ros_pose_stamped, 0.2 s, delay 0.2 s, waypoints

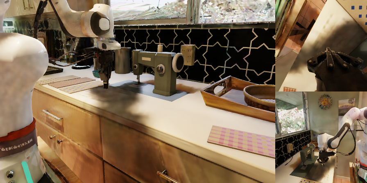R 416 181 50, -2 -1 -100, 77 63 -3, 0. Camera -74 -563 293, 65 70 -29, 73 -68 0
pose: {position: {x: 0.4156, y: 0.1805, z: 0.0505}, orientation: {x: -0.427, y: -0.904, z: 0.011, w: 0.007}}
gripper: {position: 0.0002}

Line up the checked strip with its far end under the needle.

pose: {position: {x: 0.4319, y: 0.1245, z: 0.0605}, orientation: {x: -0.362, y: -0.932, z: -0.006, w: 0.003}}
gripper: {position: 0.0000}
